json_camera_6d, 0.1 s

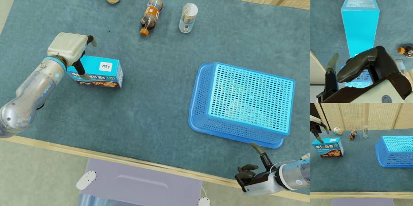R 273 164 663, 13 -52 84, -17 82 54, 95, tips -38 77 131, -45 157 135, -43 83 84, -52 90 63, -65 85 49. L -199 -128 685, 44 24 86, 11 -97 22, 98, tips 14 70 139, 29 156 149, 27 82 90, 50 87 92, 55 81 62. Camera 805, 3 -22 -97
{"right": {"position": [0.273, 0.164, 0.663], "rotation": [0.976, 0.218, -0.019, -0.173, 0.824, 0.539], "gripper": 0.095, "thumb": [-0.038, 0.077, 0.131], "index": [-0.045, 0.157, 0.135], "middle": [-0.043, 0.083, 0.084], "ring": [-0.052, 0.090, 0.063], "little": [-0.065, 0.085, 0.049]}, "left": {"position": [-0.199, -0.128, 0.685], "rotation": [-0.890, -0.002, 0.456, 0.113, -0.970, 0.216], "gripper": 0.098, "thumb": [0.014, 0.070, 0.139], "index": [0.029, 0.156, 0.149], "middle": [0.027, 0.082, 0.090], "ring": [0.050, 0.087, 0.092], "little": [0.055, 0.081, 0.062]}}

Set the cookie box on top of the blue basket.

{"right": {"position": [0.272, 0.165, 0.662], "rotation": [0.976, 0.219, -0.021, -0.174, 0.827, 0.534], "gripper": 0.101, "thumb": [-0.038, 0.077, 0.131], "index": [-0.045, 0.156, 0.135], "middle": [-0.043, 0.083, 0.084], "ring": [-0.052, 0.090, 0.063], "little": [-0.065, 0.085, 0.049]}, "left": {"position": [-0.199, -0.128, 0.685], "rotation": [-0.890, -0.002, 0.456, 0.112, -0.970, 0.215], "gripper": 0.096, "thumb": [0.014, 0.070, 0.139], "index": [0.029, 0.156, 0.149], "middle": [0.027, 0.082, 0.090], "ring": [0.050, 0.087, 0.092], "little": [0.055, 0.081, 0.062]}}
